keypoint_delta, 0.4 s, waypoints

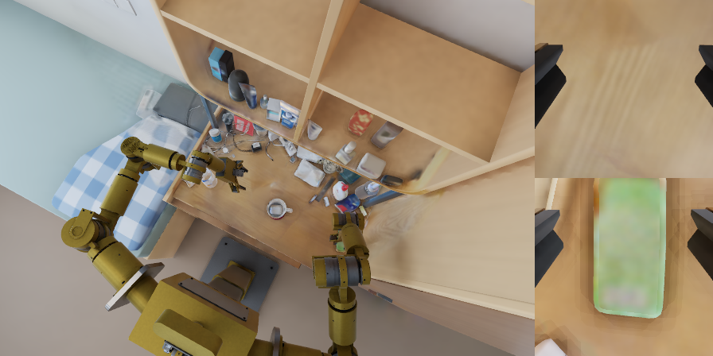R 360 1455 -7, 8 97 -21, -98 12 17, 66. L -92 1368 275, 34 94 -3, -11 0 -99, 69. Camera 1500, 1 98 20, 100 -1 0

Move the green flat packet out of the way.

R500526508504501502495500503 L500500500499500496500500505
